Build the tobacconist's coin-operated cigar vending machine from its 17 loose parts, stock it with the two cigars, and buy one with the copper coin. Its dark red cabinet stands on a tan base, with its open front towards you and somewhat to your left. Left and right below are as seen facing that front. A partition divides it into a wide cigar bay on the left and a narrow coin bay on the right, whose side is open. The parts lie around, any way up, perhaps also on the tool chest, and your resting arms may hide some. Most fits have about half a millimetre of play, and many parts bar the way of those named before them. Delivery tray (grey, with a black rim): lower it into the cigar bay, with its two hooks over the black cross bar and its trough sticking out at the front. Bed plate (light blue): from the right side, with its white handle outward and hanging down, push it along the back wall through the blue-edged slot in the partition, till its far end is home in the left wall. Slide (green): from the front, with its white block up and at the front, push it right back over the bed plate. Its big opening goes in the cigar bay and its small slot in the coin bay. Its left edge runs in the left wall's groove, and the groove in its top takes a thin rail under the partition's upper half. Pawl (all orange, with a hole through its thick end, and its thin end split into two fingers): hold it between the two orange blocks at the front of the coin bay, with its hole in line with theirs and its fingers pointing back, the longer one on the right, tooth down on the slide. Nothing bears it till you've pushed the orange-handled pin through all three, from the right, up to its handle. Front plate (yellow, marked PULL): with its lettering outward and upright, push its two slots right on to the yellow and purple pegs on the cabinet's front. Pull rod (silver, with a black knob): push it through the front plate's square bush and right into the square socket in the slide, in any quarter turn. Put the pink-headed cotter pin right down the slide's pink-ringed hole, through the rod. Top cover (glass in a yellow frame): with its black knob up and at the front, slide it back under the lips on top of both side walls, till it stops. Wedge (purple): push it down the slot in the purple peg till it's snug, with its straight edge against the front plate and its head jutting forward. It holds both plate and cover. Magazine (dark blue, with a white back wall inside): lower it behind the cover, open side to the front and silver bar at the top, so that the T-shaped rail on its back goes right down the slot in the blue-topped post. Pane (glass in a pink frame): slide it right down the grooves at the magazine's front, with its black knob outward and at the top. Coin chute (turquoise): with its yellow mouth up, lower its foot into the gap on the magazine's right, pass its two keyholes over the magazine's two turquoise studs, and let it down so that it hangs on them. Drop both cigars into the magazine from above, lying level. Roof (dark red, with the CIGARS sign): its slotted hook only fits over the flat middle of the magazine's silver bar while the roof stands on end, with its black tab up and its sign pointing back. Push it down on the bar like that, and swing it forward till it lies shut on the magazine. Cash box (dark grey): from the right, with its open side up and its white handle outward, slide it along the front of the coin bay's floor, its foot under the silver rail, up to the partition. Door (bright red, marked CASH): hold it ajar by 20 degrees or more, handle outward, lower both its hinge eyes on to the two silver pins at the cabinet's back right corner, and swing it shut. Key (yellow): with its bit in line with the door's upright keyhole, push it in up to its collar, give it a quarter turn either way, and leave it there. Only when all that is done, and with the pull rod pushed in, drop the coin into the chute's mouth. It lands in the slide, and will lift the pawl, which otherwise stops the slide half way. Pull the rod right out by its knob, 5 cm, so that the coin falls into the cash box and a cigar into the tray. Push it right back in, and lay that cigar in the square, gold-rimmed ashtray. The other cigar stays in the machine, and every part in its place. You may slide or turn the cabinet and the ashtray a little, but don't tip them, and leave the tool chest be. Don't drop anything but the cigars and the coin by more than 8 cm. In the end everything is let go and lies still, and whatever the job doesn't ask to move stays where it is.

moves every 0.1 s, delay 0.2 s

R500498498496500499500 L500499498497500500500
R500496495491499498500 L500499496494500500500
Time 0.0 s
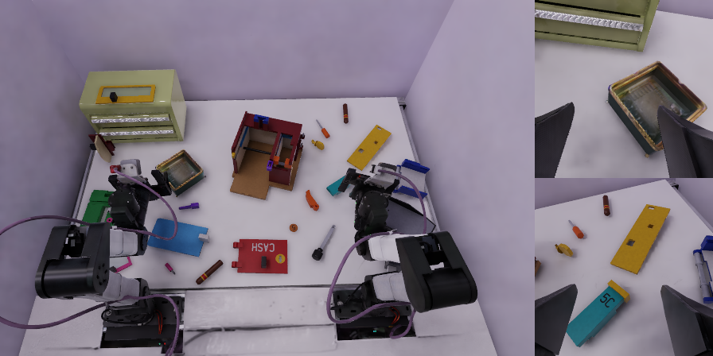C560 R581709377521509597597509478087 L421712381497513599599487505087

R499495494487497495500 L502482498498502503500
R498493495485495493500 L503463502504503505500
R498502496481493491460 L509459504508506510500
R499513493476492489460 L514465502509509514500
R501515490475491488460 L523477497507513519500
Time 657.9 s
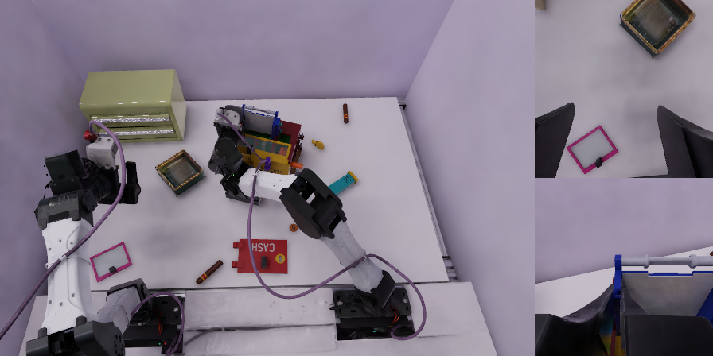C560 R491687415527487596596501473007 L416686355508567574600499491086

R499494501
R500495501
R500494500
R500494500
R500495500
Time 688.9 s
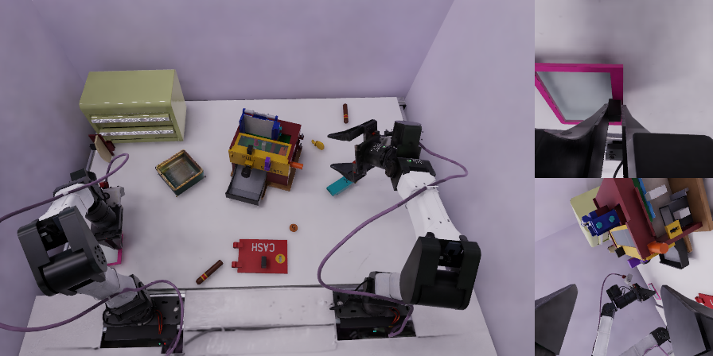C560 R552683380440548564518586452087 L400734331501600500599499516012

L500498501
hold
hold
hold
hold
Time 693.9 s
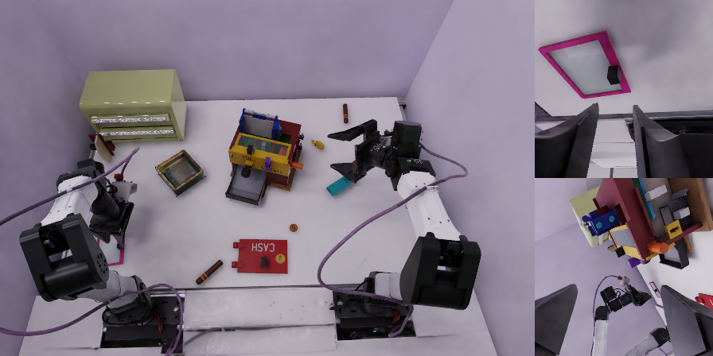C560 R552683380440548564518586452087 L402725332497600495598502481036

L497491498497531505500
L498492497497531505500
L498493496496532505500
L499494494495532505500
L499495493494532505500
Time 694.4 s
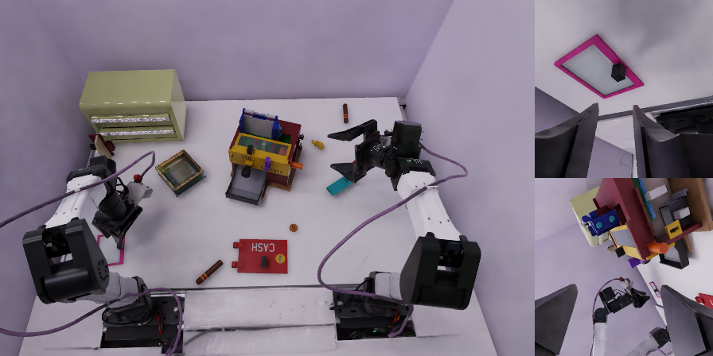C560 R552683380440548564518586452087 L403723333490599495586506449036

L499496493494531505500
L498497493494531505500
L498497494494531505500
L498496494493531505500
L499496495493531505500
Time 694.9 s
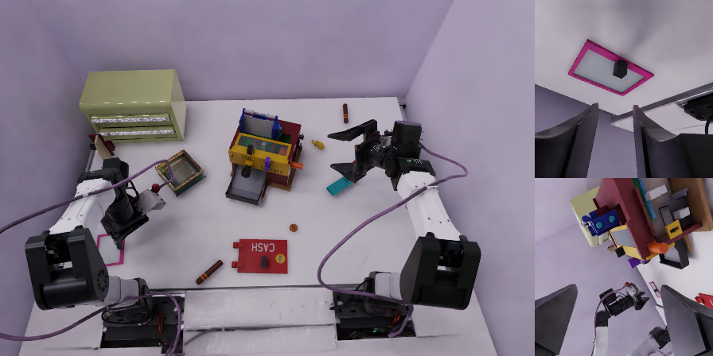C560 R552683380440548564518586452087 L404722333484598494562506422036

L499496495493531505500
L500497494494529505500
L499497494494527504500
L499498499497523504500
L499498505500520504500
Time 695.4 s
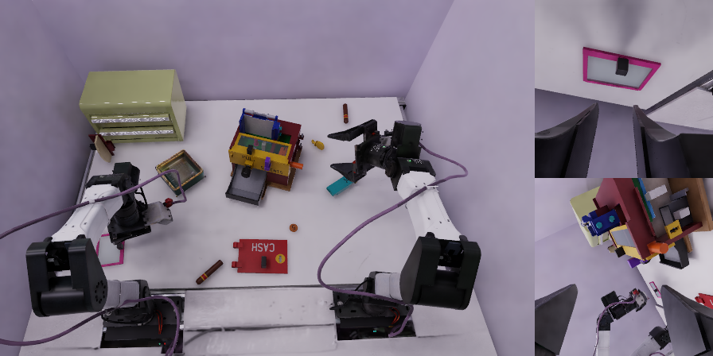C560 R552683380440548564518586452087 L405722333477597496533503406036

L499499505501514503500
L497502502501510502500
L496504498500506502500
L495506494498504502500
L495506493498503502500
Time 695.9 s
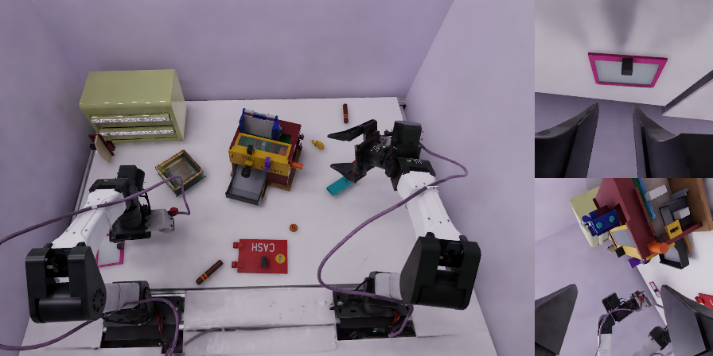C560 R552683380440548564518586452087 L406722334475597498519503402036

L494506493498502502500
L495507492498502501500
L495505494
L495503496
L495502497
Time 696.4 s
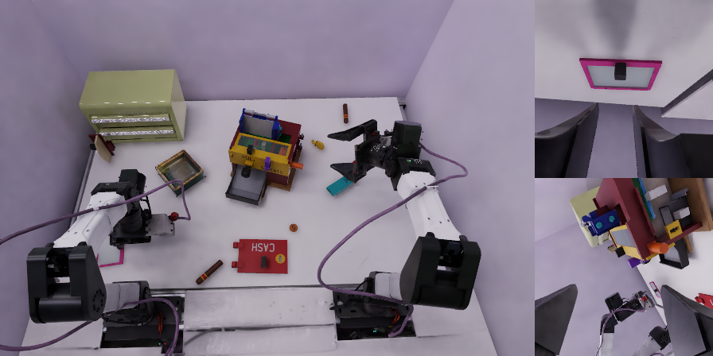C560 R552683380440548564518586452087 L405725332475597496517500401036

L495501497
L495501497
L495501497
L496501497
L498500498
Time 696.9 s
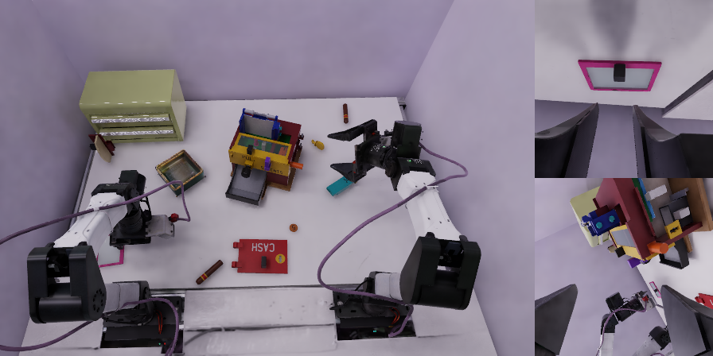C560 R552683380440548564518586452087 L405725332475597496517500401036

hold
hold
hold
hold
hold
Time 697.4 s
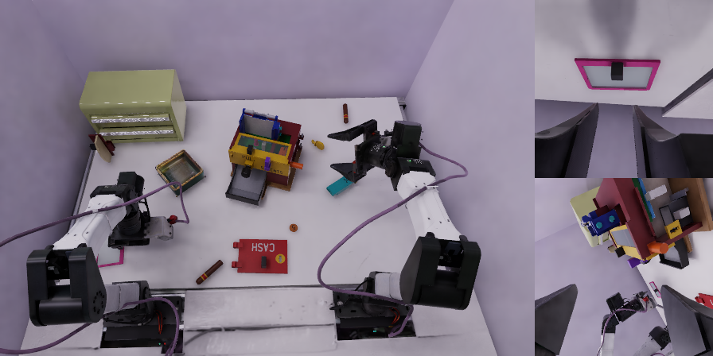C560 R552683380440548564518586452087 L404725331474597496516500401036

L498507500
L497515500
L496521500
L496522501
L496518503
L497515504
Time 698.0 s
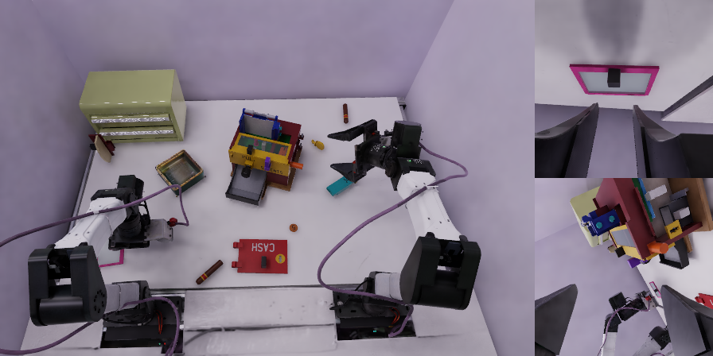C560 R552683380440548564518586452087 L403729330474597496516500401036

L497513504
L497513503
L497513502
L497511502
L498510501
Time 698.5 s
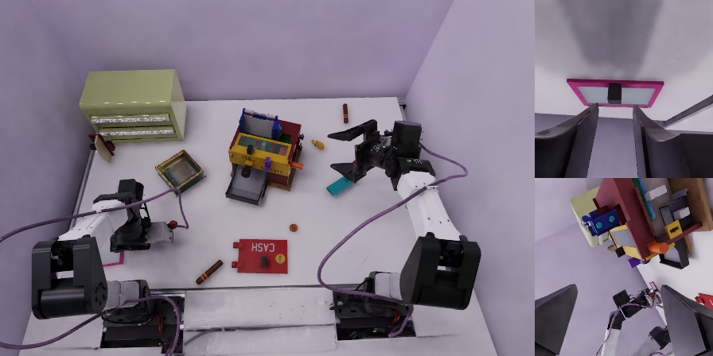C560 R552683380440548564518586452087 L402733331474597497516501401036

L498509501
L499508500
L499506500
L500504500
L500503499
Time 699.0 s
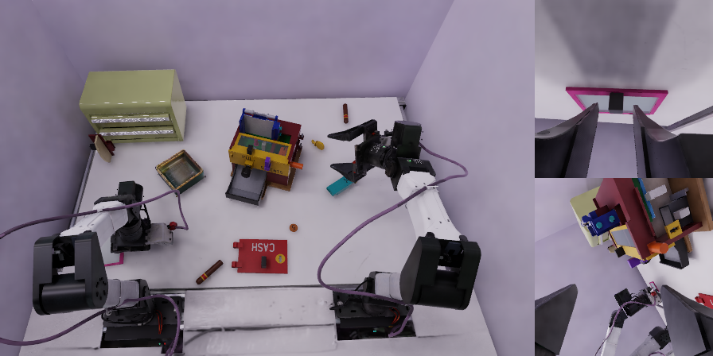C560 R552683380440548564518586452087 L402736331474597497516502401036

L500503499
L500503498
L500503499
hold
hold
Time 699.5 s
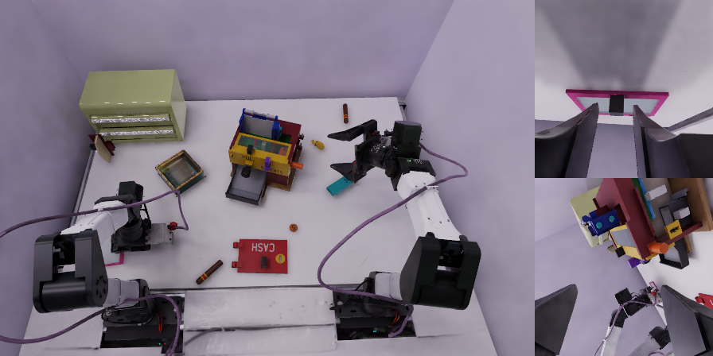C560 R552683380440548564518586452087 L402737331474597496516501401036

hold
hold
hold
L500500500500500500464
L500500500500500500464
L500500500500500500475
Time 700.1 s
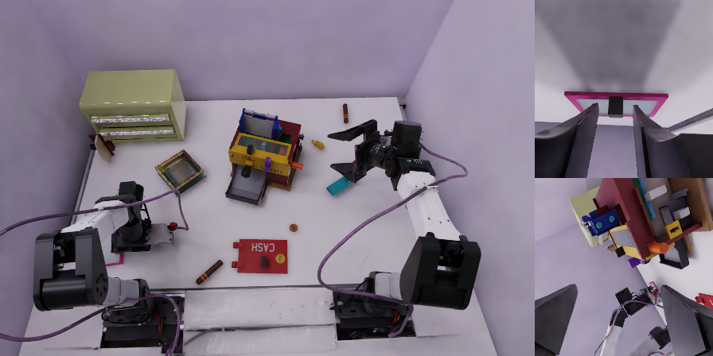C560 R552683380440548564518586452087 L402737331474597496516500401025

L500500500500500499487
L500500500500500499487
L501500500500500499487
hold
hold
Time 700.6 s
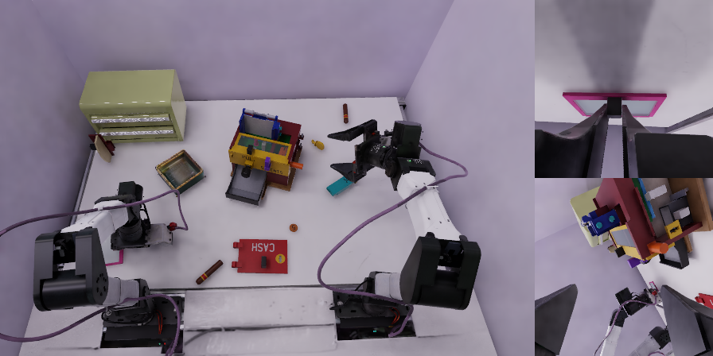C560 R552683380440548564518586452087 L401737331474596496516500401013

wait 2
L502496498499500499490
L502492495497500500490
L502486492496500499490
L503481491496500499490
L505475497500498498490
L508473503503496497490
L514472509507493495490
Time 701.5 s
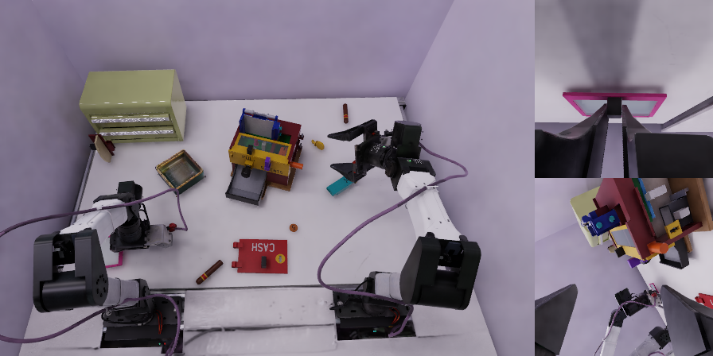C560 R552683380440548564518586452087 L402734329475597492516496401013

L519473513509491493490
L527472518512489490490
L533471523514487488490
L539467530517485486490
L544465534519484484490
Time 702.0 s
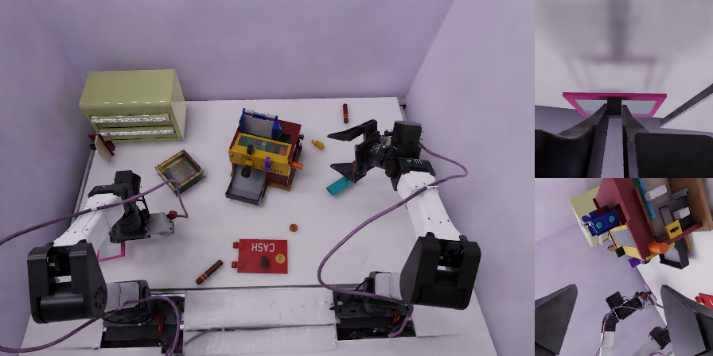C560 R552683380440548564518586452087 L407725335483598501523505403013

L548461538520483482490
L550459540521483481490
L552456542521483480490
L553455543521483479490
L554454546522483478490
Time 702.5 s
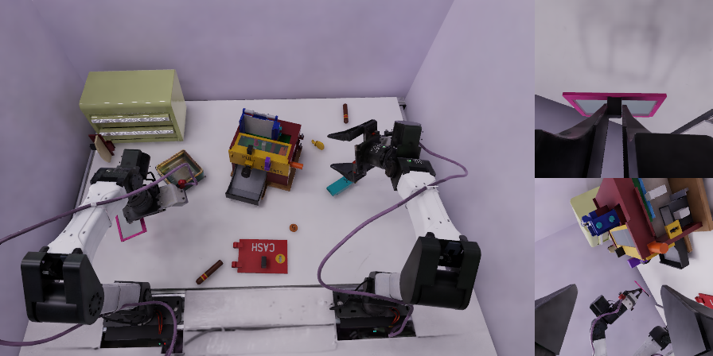C560 R552683380440548564518586452087 L421714348496598519537519409013

L555453549522483477490
L557453550522484476490
L557451552522484476490
L558448552523484475490
L543458541518487480490
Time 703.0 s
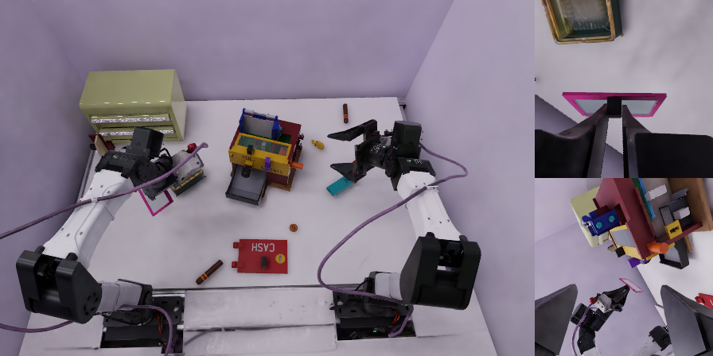C560 R552683380440548564518586452087 L440697363513589543556529423013

L543456541519488480490
L544453542519487479490
L552445549522486477490
L542452541520489481490
L540450541520488480490
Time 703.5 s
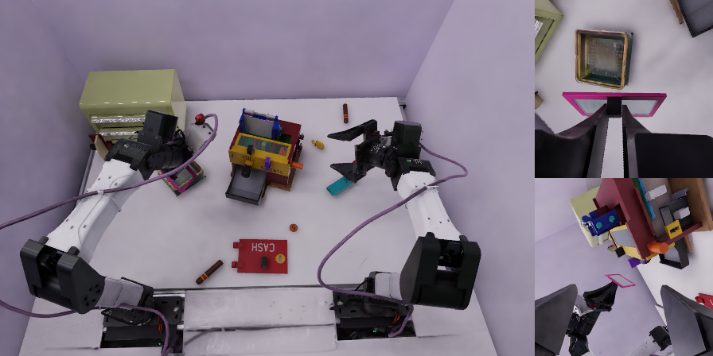C560 R552683380440548564518586452087 L456686375523578558570528435013

L539449541521487479490
L545446543521487478490
L549446542522489478490
L538453534518490481490
L533455532517490482490
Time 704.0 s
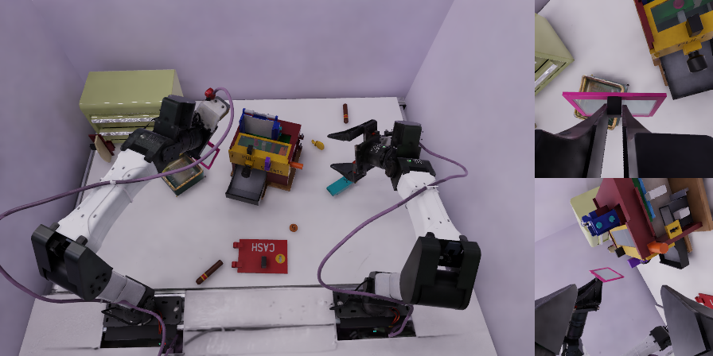C560 R552683380440548564518586452087 L468677385528565570580525445013

L532456531517490482490
L534457530517490481490
L535459528517491481490
L533459527517491481490
L531457527518490481490
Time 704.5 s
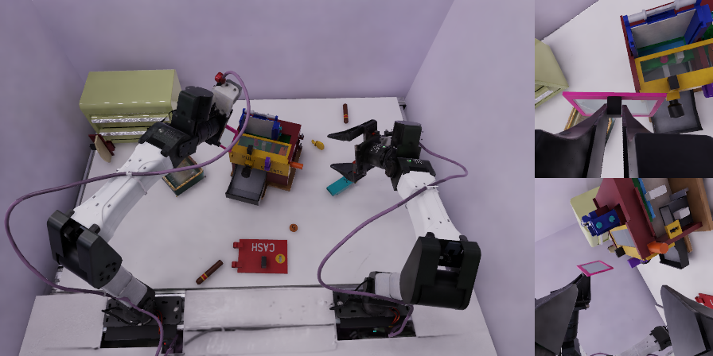C560 R552683380440548564518586452087 L481671393530554579587518454013

L532458527517490481490
L533460526517491481490
L532464524515492482490
L530468521514492482490
L526468518514492483490
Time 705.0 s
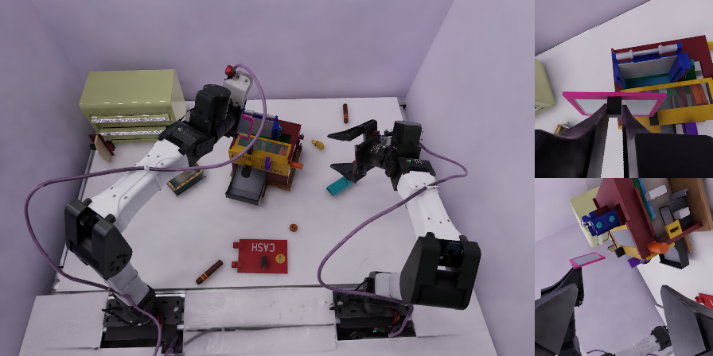C560 R552683380440548564518586452087 L490669400530544585592512462013

L523467516514493484490
L520467515513493485490
L518467514513494485490
L517468514512494486490
L518468513512495486490
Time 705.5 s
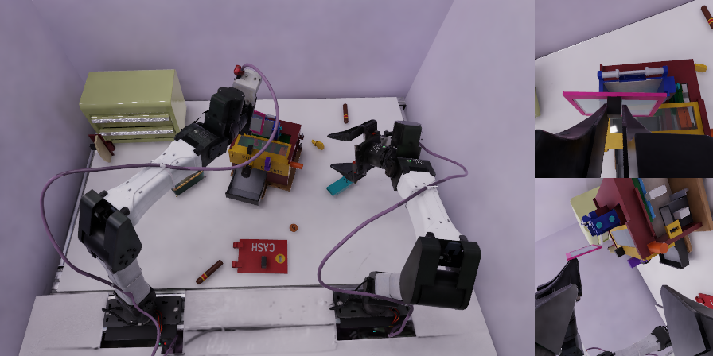C560 R552683380440548564518586452087 L496670403528538588594508466013

L516471511512496487490
L515474510511497487490
L512474508510497488490
L509480506509497490490
L508486504507497492490
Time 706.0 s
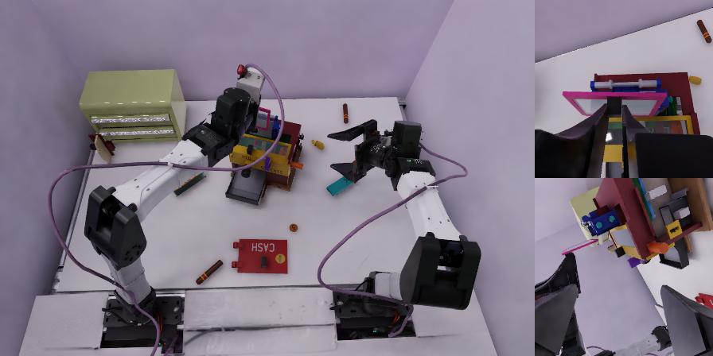C560 R552683380440548564518586452087 L499669405528533590595504469013

L507490503506498493490
L507492503505498493490
L507490503505498493490
L507486503506498493490
L507484504506498492490
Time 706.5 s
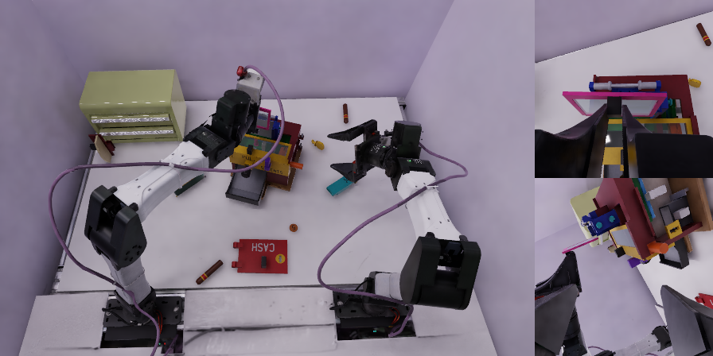C560 R552683380440548564518586452087 L499671405527533590595504470013

L507484504506498492490
L507484504506498492490
L507484504506498492490
L507485503506498493490
L506487503505499495490
L504490502504499497490
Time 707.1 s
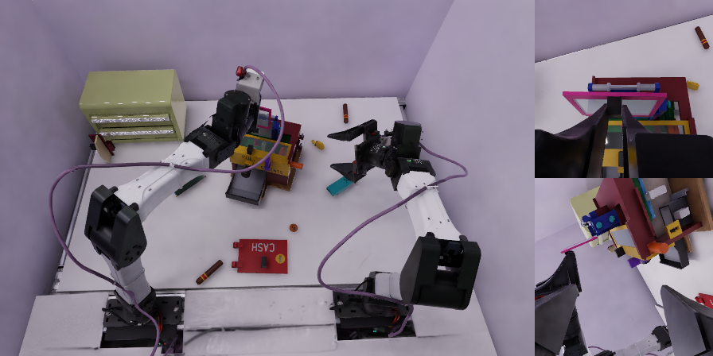C560 R552683380440548564518586452087 L500669406527530591596501471013

L501494502502500498490
L499497501
hold
hold
hold
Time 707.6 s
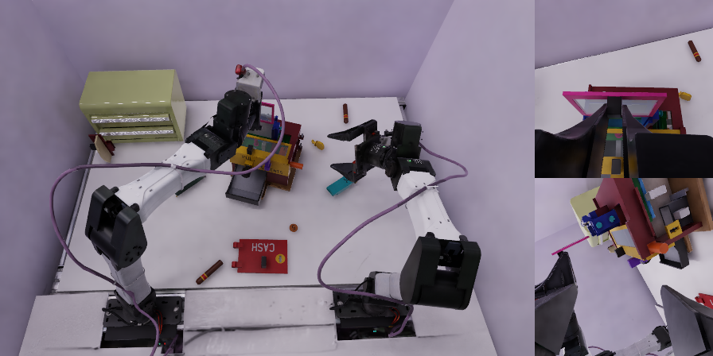C560 R552683380440548564518586452087 L502667406528526593596499472013

L499502500
L499504499
L500505499
L501506498500501501490
L501505499
L501503499
hold
L501498500
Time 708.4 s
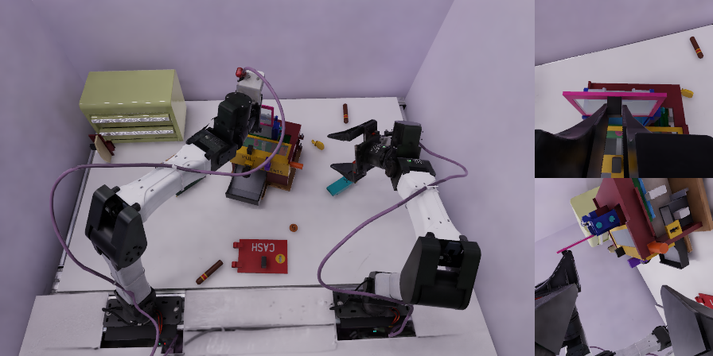C560 R552683380440548564518586452087 L501669406527527592596499472013

L500497500
L500497500
L500498499
L500497499
L500498499
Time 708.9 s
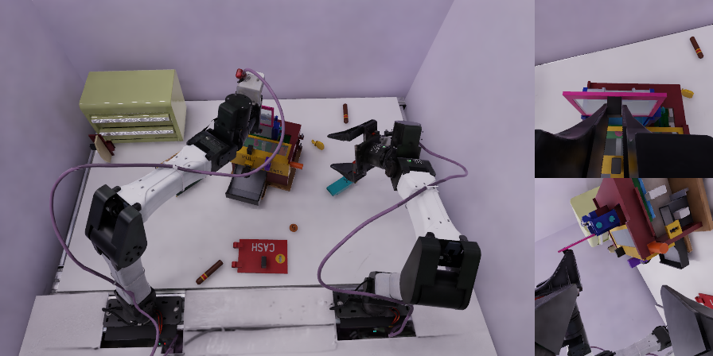C560 R552683380440548564518586452087 L501670406528527592596499472013

L500497499
L500497499
L500497499
L499497499
L499497499
L499497500
L499499499
L500500499
L500501499
L500501500
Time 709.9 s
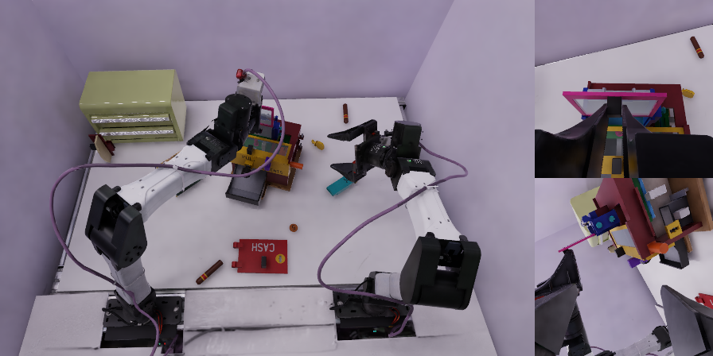C560 R552683380440548564518586452087 L501670406528527592596500471013

L498501501
L498502501
L498503500
L499502500
L499502500501500500490
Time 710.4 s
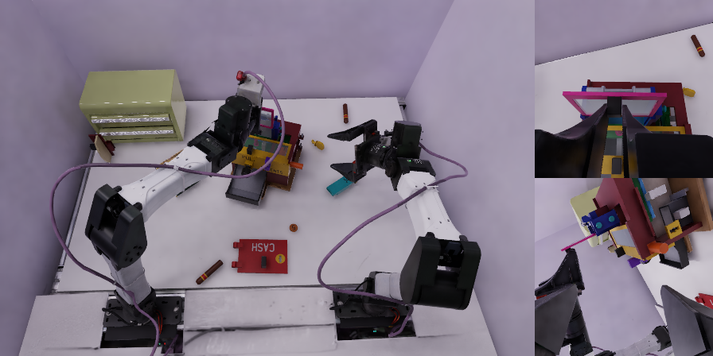C560 R552683380440548564518586452087 L501672406528527592596500471013

L499501500
hold
hold
hold
L499498500
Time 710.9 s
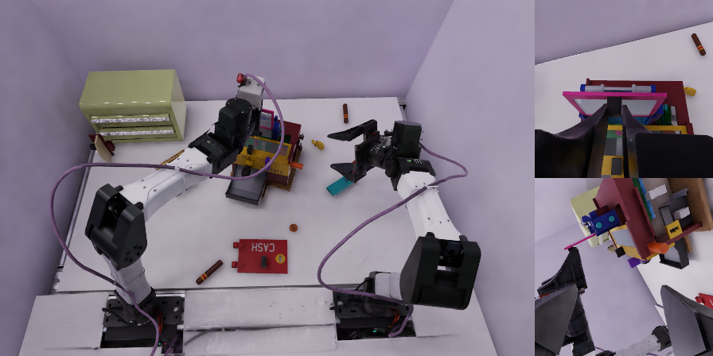C560 R552683380440548564518586452087 L502673406528527592596500471013

hold
hold
L499498499
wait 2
L500497500
L500498500
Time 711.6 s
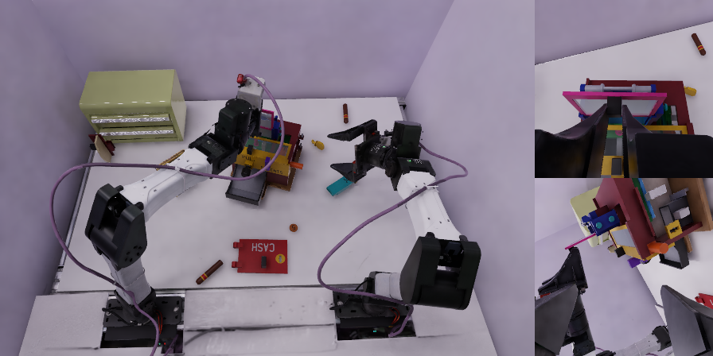C560 R552683380440548564518586452087 L502673406528526592596500471013

L500498500
L500498500
L500503500
L500508500
L500513500
L500518501
L500520501
L500521501
L500523501
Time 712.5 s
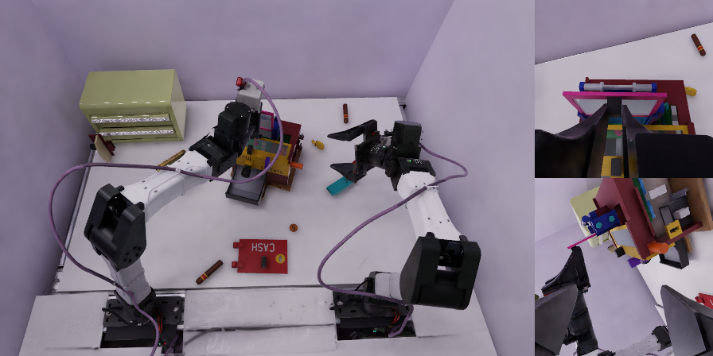C560 R552683380440548564518586452087 L501675406528525593596499471013

L500525502
L501527501
L502529501
L502532501
L502536501497500502490
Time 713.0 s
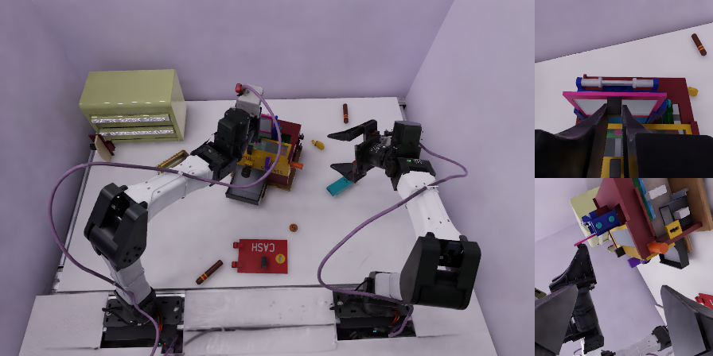C560 R552683380440548564518586452087 L501678406529522593596499471013

L502540501496500503490
L503543501495500504490
L502544501494500504490
L502545501493500505490
L502546501493500505490
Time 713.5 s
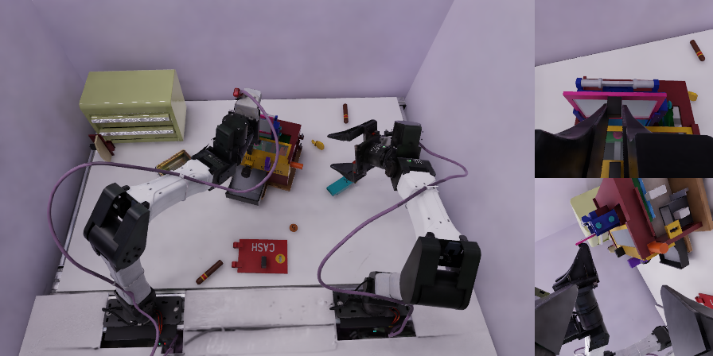C560 R552683380440548564518586452087 L501679406529518594596497471013

L502547501492500506490
L502549500492500506490
L502550500491500506490
L502552500491500506490
L502552500490500507490
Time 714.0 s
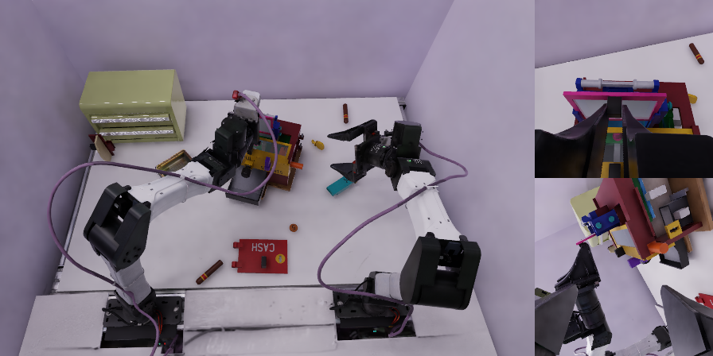C560 R552683380440548564518586452087 L501679406529515594596497471013

L502552500490500507490
L502552500489500507490
L502552500489500507490
L502552500489500507490
L502552500489500507490
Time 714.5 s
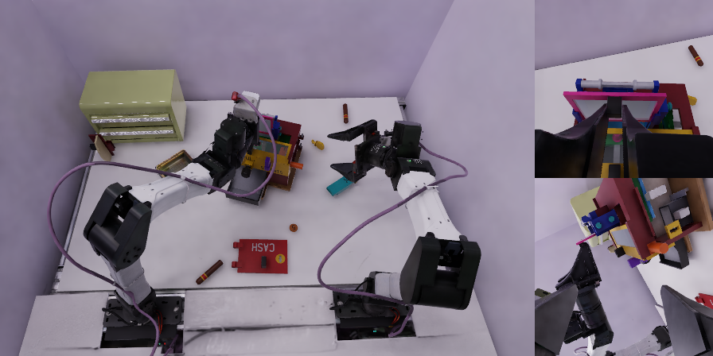C560 R552683380440548564518586452087 L501679406529514595596497471013

L502550500489500507490
L501534499492500505490
L500511498496500502490
L500508498497500501490
L499508498497500501490
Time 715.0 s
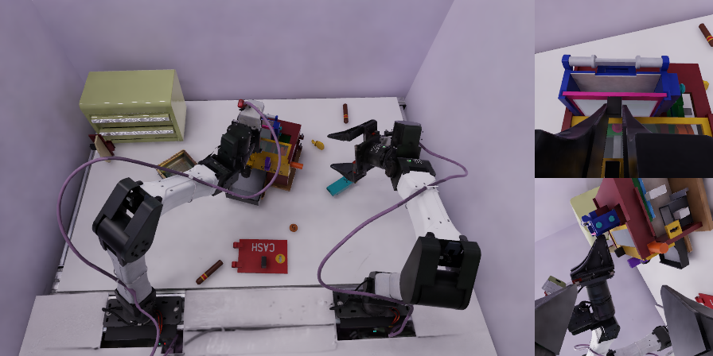C560 R552683380440548564518586452087 L501690406528522593596500471013

L499507498497500501490
L499508498497500501490
L500508498497500501490
L500507498497500501490
L500507498497500501490
L499507498497500501490
L499507498497500502490
L499507498497500502490
L500503499497500502490
L500499499497500502490
L500500500497500502520
L500500500497500501520
L499500500498500501519
L502487503503500498500
L504476505507500495500
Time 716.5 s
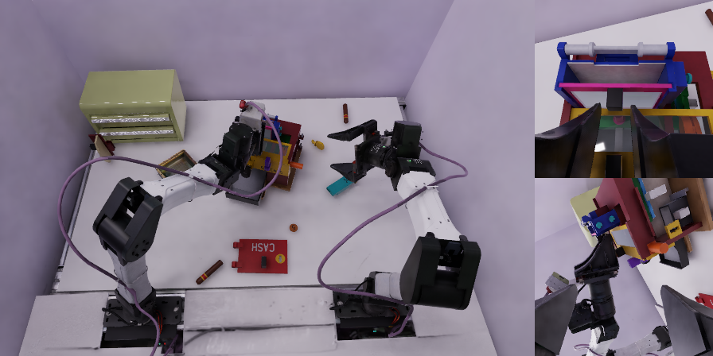C560 R552683380440548564518586452087 L500696405526531591596503471032

L505472506508500494500
L505473506508500494500
L504473506507500495500
L504475505507500495500
L503478504506500496500
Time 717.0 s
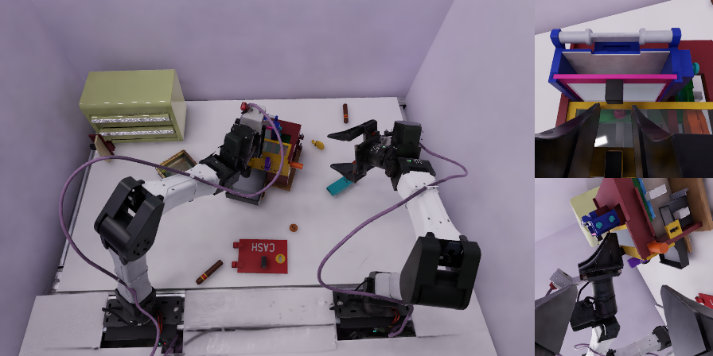C560 R552683380440548564518586452087 L501696405527531591596502471032

L502484502504500497500
L500489500
L499492499
L499494499
L499496499
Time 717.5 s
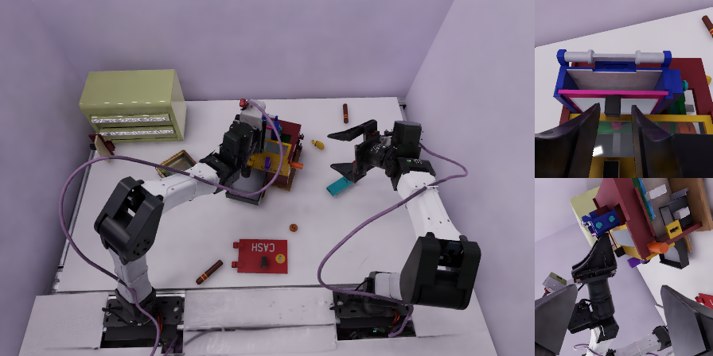C560 R552683380440548564518586452087 L502692406528525593596500471032

L499498499
L499502499
L499503499
L499504499
L499504499
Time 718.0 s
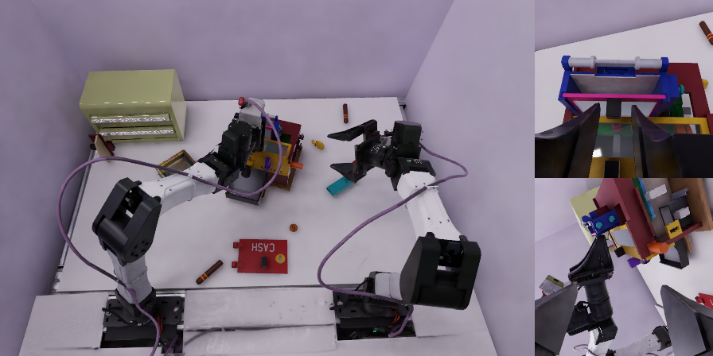C560 R552683380440548564518586452087 L502690406528524593596500471032

L499504499
L499504499
L499503499
L500503499
L500503499
L500502500
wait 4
R503510500493499496472 L497498491501500501500
R507520500487499493472 L495494482
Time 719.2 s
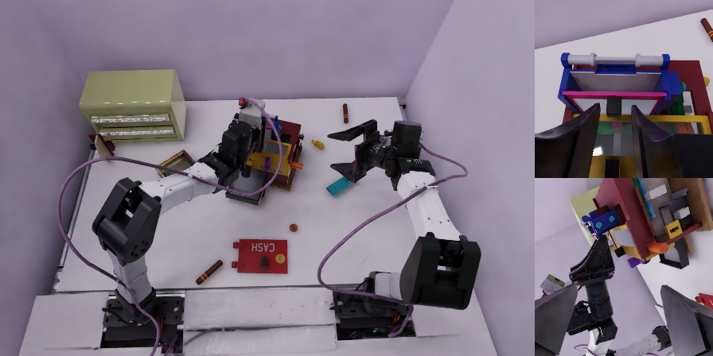C560 R552683380440548564518586452087 L501691406528525593596500471032

R512528502482498489479 L492486471505504504500
R516532503480497486500 L493477464509508507500
R519534503479497484500 L492474467513512511540
R521535501478496483500 L492472474516514513540
R523537499476495483500 L493477479518516515540
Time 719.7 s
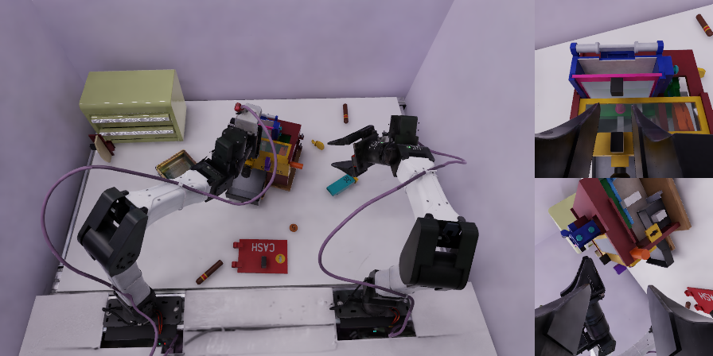C560 R555691382443564552526574438059 L498685396531522592594505467042

R524537497475495483500 L494483480518516517516
R524537494474494482500 L496489479519517518512
R525536492474494482500 L496491479519517519500
R526534489474493482500 L496495479520517519500
R526533487473493483500 L496497479520517519500
